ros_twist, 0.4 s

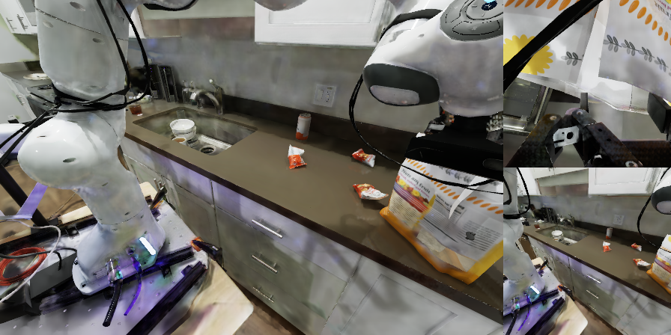R 570 -536 265, 70 -22 -68, 14 98 -17, 61. Camera -8 -485 481, 56 60 -57, 73 -68 0

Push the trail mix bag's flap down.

twist: {linear: {x: -0.042, y: 0.016, z: 0.070}, angular: {x: 0.00, y: 0.00, z: 0.00}}
gripper: {position: 0.062}
